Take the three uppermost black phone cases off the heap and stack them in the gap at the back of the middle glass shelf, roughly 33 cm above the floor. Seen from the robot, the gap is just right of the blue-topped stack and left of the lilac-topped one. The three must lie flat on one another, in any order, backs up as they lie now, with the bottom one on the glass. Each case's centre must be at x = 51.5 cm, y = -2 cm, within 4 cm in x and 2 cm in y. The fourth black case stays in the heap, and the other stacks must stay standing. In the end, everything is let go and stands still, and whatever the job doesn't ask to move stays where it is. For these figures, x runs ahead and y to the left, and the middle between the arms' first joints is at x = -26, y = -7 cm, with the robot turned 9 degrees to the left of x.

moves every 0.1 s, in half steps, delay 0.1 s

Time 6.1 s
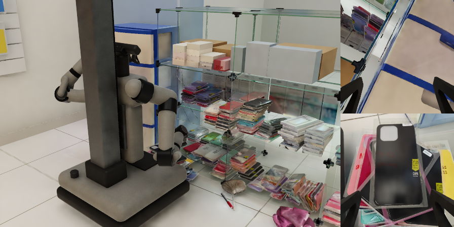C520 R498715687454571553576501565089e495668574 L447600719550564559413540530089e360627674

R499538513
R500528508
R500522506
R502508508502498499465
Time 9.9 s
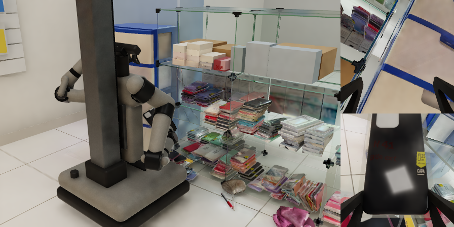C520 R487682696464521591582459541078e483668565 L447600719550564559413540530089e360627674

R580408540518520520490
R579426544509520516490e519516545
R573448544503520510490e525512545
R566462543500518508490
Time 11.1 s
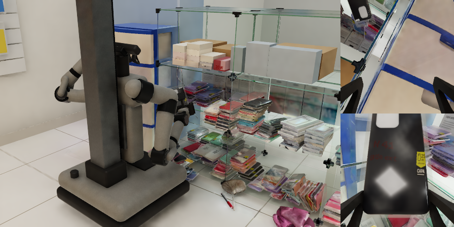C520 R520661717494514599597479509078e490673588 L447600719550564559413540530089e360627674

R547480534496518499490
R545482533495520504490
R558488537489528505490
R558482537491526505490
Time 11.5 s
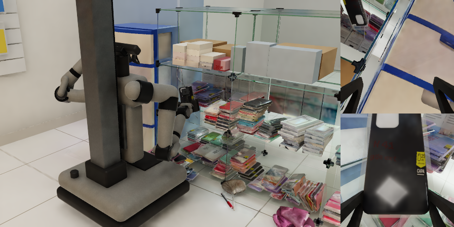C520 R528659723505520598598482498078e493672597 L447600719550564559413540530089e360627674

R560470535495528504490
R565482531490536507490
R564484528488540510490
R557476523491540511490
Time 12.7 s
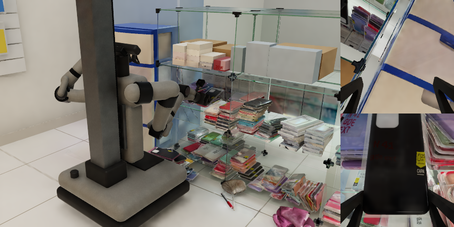C520 R552657731554549568578501437078e484661637 L447600719550564559413540530089e360627674

R550522536479514514490
R549514546483510513490
R545516541487508512490
R538512537490506507490
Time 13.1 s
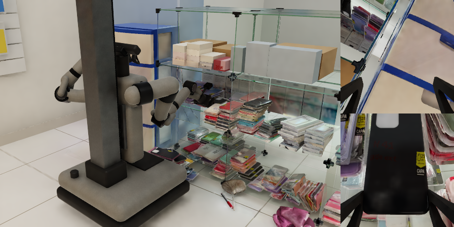C520 R561666737552565555572501431078e488650649 L447600719550564559413540530089e360627674

R525500528492504502490
R521500521494502500490
R519504517496502499490
R520510511496502499490
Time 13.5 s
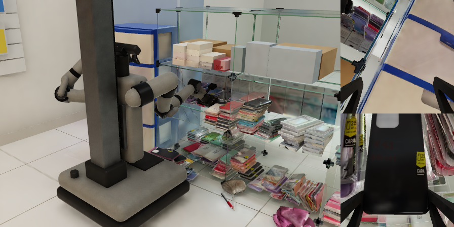C520 R566669742549570552571502430078e492641655 L447600719550564559413540530089e360627674

R513506509
R509502508
R509504508
R508508506498502499490
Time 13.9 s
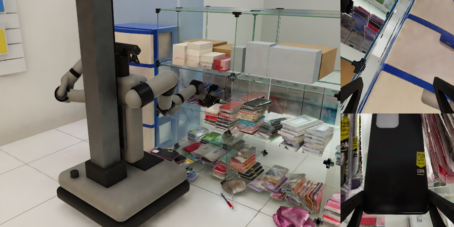C520 R568671744549570551571501430078e494638657 L447600719550564559413540530089e360627674

R508506506
R505502505
R503502503
R504502501
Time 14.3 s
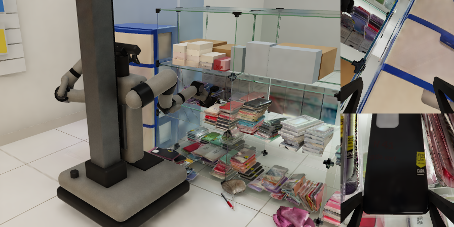C520 R569673745549571551571501430078e495636657 L447600719550564559413540530089e360627674

Re510496499
hold
R503500497
hold
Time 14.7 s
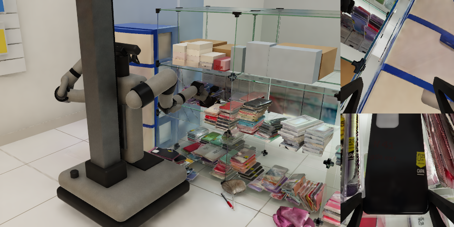C520 R569673745549570551571502429078e496636657 L447600719550564559413540530089e360627674

hold
hold
hold
hold
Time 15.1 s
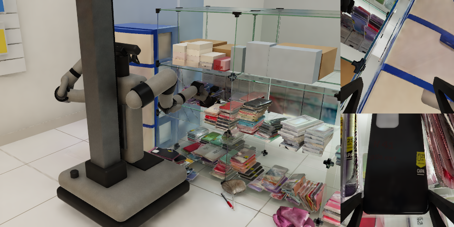C520 R569673745550571550571501429078e496636657 L447600719550564559413540530089e360627674

hold
R500500500500500500514
R500500500500500500506
hold
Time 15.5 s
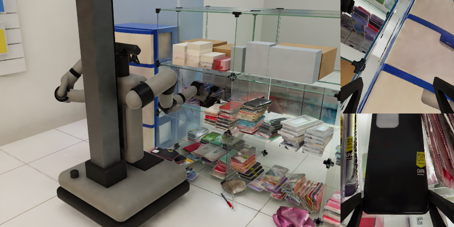C520 R569673745550571550571500429081e496636657 L447600719550564559413540530089e360627674

hold
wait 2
R495492495
R490484493
R474468482502502499500
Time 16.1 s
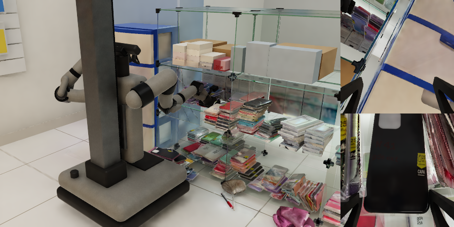C520 R569672745550570550571500430083e495637657 L447600719550564559413540530089e360627674

R461460474503504497500
R447468475509492495500
R443484477513482494500
R438512474512472497506
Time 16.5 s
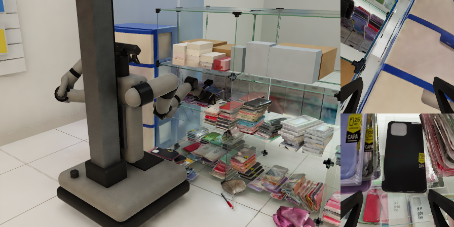C520 R560661743552565556573500432083e490645653 L447600719550564559413540530089e360627674

R431530476510466497506
R456524485506476498505
R456516483504480499500
R441506483507474496500
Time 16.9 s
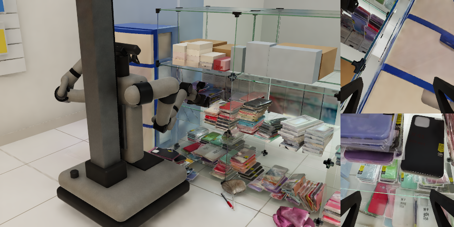C520 R549664739543560567584500446088e489657641 L447600719550564559413540530089e360627674

R436504487507474496500
R442518477503476497500
R435510475507474496500
R432506480507472496500
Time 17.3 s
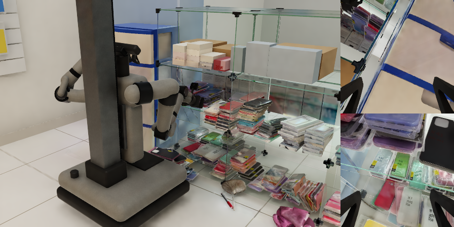C520 R537663736534555576592498461088e490663631 L447600719550564559413540530089e360627674

R437512474505474496500
R432506474507472494500
R431502476507472496500
R434506471505472496500
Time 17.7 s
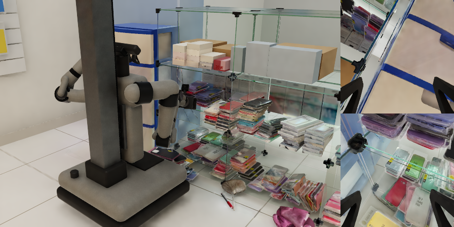C520 R523664732520550584598495480088e493668618 L447600719550564559413540530089e360627674

R431504470507472494500
R429504470507472496500
R432506467503472497500
R430502466505470495500
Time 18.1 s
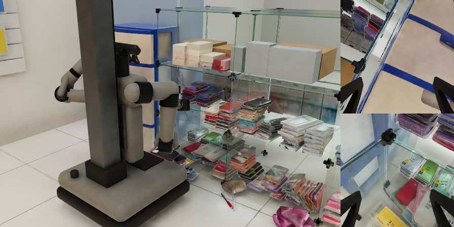C520 R512664727508546588599491495088e495670609 L447600719550564559413540530089e360627674

R433500469505472496500
R433508469503472497500
R431506468503468497500
R433504469503470497500
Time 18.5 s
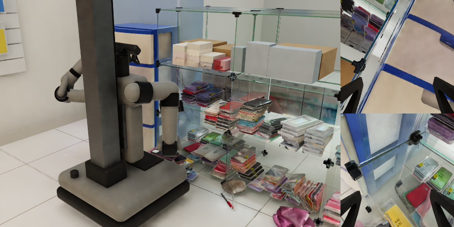C520 R497665721491543590598486516088e500669598 L447600719550564559413540530089e360627674

R439512468501472496500
R434516465501468496500
R447516467501472498500e542476465
R464530467497474497500e548472465
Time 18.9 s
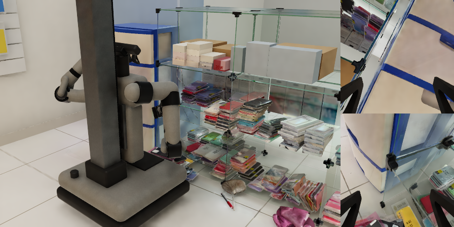C520 R486668715477543587593484533088e505666591 L447600719550564559413540530089e360627674

R473546462495472495500
R477550463493474496500
R490562465487476498500
R503564468486476496500e543468482
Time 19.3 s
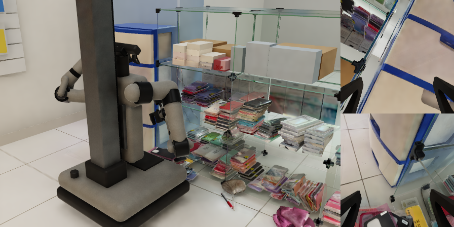C520 R480675709463546581586483549088e512661585 L447600719550564559413540530089e360627674

R515570467486478494500e546464485
R512548476491484496500
R516546477489486499500
R522552475487482498500
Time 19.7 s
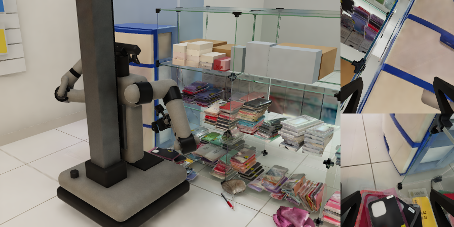C520 R482687704455553572578484560088e519656582 L447600719550564559413540530089e360627674

R532566468484480496500e534470496
R523544477489486499500e527474499
R527538478489486497500
R532542474489482497500
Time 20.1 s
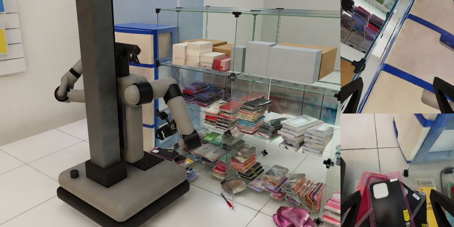C520 R487697699449560561570488570088e524652582 L447600719550564559413540530089e360627674

R543556469485480498500
R533538478489488499500
R531528479489488499500
R531526477489486499500
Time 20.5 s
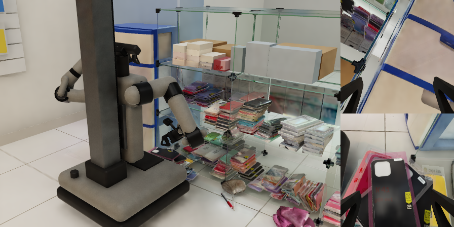C520 R494706695445565552563493577088e526649583 L447600719550564559413540530089e360627674

R543532475487488498500
R534526480489490497500
R525518485493490498500
R516508491496494499500
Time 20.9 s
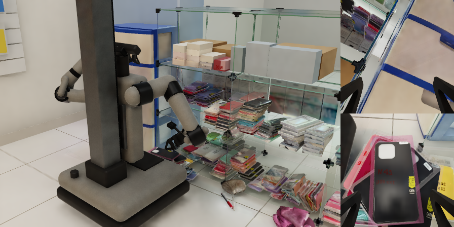C520 R500712690441569542557499582088e528647584 L447600719550564559413540530089e360627674

R509510495
R505514496
R507518494498496499500
R503514497
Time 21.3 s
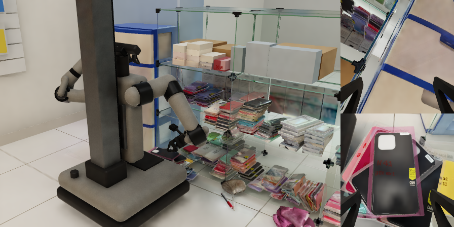C520 R503715689442571540556499583088e528647584 L447600719550564559413540530089e360627674

R502512499e490514501
R501512498e490514501
R499514496
R496510495
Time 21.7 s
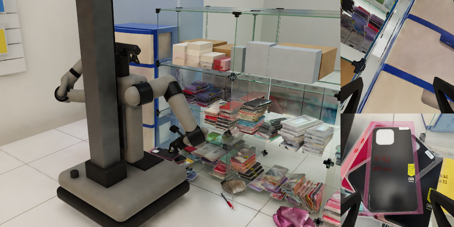C520 R504717689442571540556499583088e528648585 L447600719550564559413540530089e360627674

R497504497
hold
hold
hold
hold
